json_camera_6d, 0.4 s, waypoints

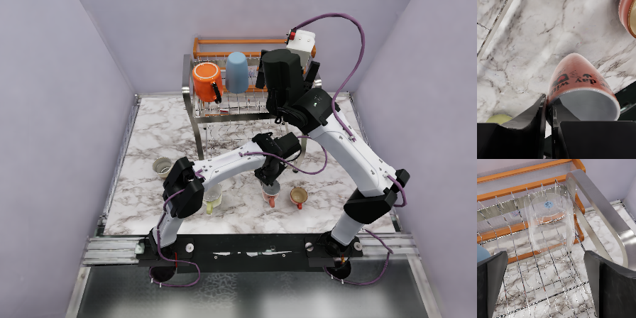R 128 -236 623, 25 -73 63, 96 25 -9, 87. L 99 88 813, 19 37 91, 70 60 -39, 8. Camera 855, 0 -49 -87
{"right": {"position": [0.128, -0.236, 0.623], "rotation": [0.090, -0.632, -0.770, 0.963, 0.251, -0.093], "gripper": 0.087}, "left": {"position": [0.099, 0.088, 0.813], "rotation": [0.687, -0.711, 0.150, 0.702, 0.597, -0.388], "gripper": 0.008}}

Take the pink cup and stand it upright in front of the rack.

{"right": {"position": [0.130, -0.232, 0.638], "rotation": [0.036, -0.662, -0.749, 0.964, 0.219, -0.148], "gripper": 0.088}, "left": {"position": [0.105, 0.088, 0.816], "rotation": [0.695, -0.709, 0.120, 0.689, 0.608, -0.394], "gripper": 0.000}}
